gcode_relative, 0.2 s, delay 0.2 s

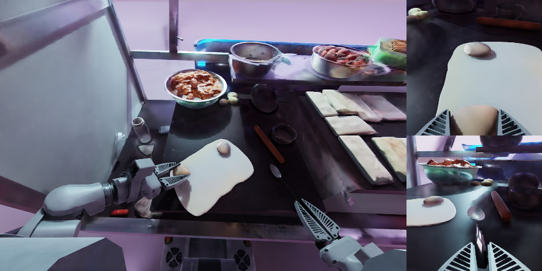R 206 -303 40, 92 33 -23, 34 -94 1, 15. L 318 119 42, 54 -65 -53, -77 -64 0, 53. Base. Head 0 50. Camera 53 23 580, 64 2 -77, 3 -100 0

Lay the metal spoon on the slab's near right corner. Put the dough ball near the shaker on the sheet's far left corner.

T1 G91 G1 X1.6 Y-2.6 Z-10.7 A0.0 B0.1 C-0.2 S10.6
T2 G91 G1 X3.8 Y0.5 Z-10.1 A0.0 B-0.2 C0.4 S49.3
